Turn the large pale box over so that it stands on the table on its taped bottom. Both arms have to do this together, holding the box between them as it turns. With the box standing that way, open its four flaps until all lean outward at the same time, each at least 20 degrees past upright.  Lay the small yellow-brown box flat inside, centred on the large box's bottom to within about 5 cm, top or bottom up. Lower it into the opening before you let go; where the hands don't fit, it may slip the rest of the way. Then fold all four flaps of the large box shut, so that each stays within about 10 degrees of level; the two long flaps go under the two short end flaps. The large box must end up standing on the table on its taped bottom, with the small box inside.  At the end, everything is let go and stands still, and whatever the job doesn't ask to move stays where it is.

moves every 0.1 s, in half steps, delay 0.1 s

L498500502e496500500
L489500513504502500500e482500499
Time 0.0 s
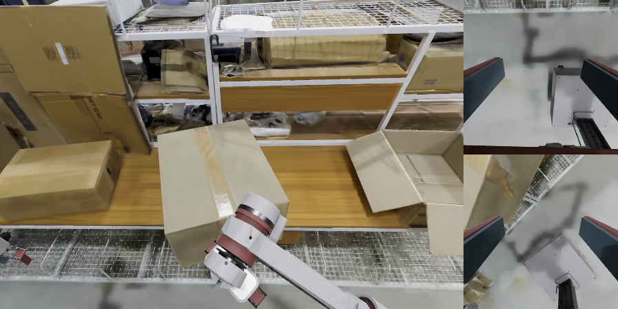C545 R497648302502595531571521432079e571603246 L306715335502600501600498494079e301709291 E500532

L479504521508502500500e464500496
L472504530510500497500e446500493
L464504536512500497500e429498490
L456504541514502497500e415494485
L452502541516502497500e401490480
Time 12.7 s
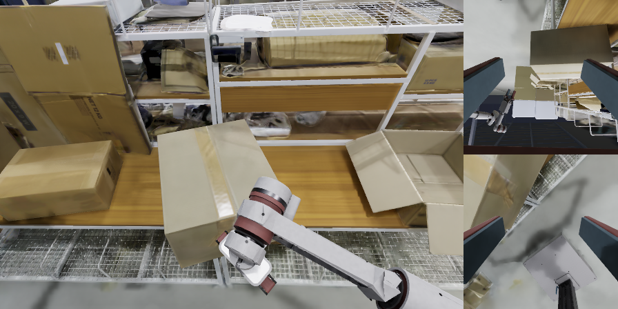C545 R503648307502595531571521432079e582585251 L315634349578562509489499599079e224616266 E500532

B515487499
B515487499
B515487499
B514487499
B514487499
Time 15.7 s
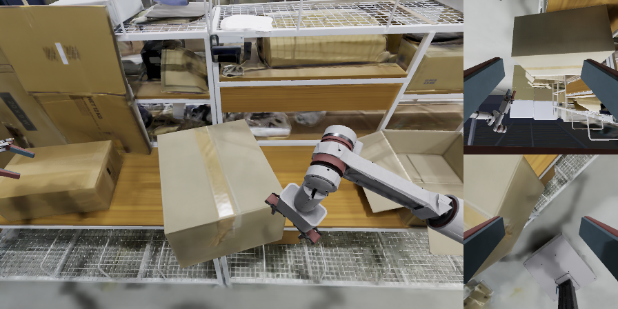C545 R532648332502595531570521432079e610585274 L344634376578562508490499599079e252616294 E500532

B515487499
B515487499
B514486499
B514486499
B514486499
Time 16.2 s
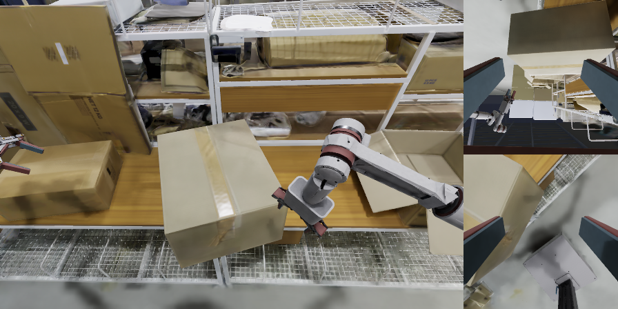C545 R537648336502595531570521431079e614585278 L348634380578562508490499599079e257616298 E500532

B514487498
B515487498
B515487499
B515487499
B514487499
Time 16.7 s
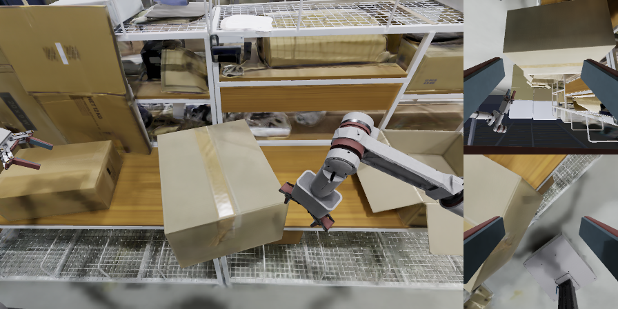C545 R541648340502595531569521431079e619585282 L353634384578562508490499600079e262616303 E500532

B514486499
B514487499
B514486499
B515487499
B515487499
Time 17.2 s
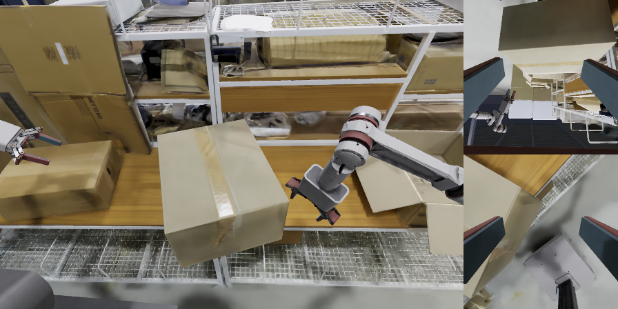C545 R546648344502595531569521431079e624585286 L358634389578562508490499600079e266616308 E500532

B515487499
B514487498
B514486499
B514486499
B514486499
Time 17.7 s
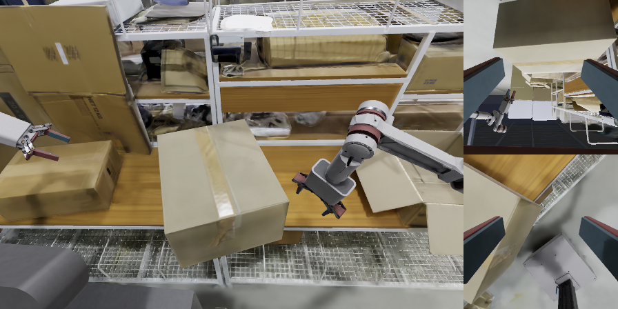C545 R551648348502595531569521431079e628585289 L363634393578562508491499600079e271616312 E500532

B515487499
B515487499
B515487499
B514487499
B514487499
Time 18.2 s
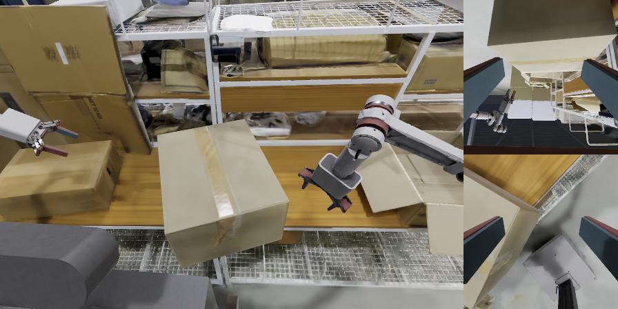C545 R556648352502595531569521431079e633585293 L368634398578562508491499600079e276616317 E500532

B514487499
B514487499
B515486498
B515486498
B515486499
